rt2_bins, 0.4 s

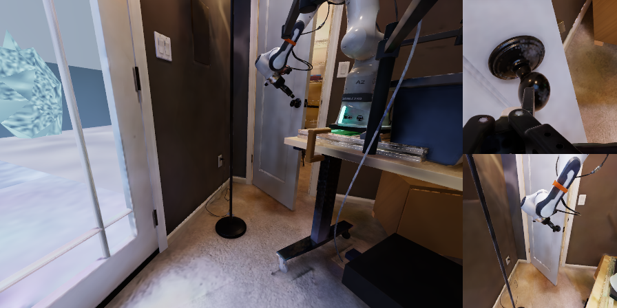R 485 -83 944, -14 -77 -63, -90 36 -24, 68. Camera -504 904 903, 85 -44 -28, -46 -89 0

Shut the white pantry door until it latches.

0 139 130 126 118 126 124 57
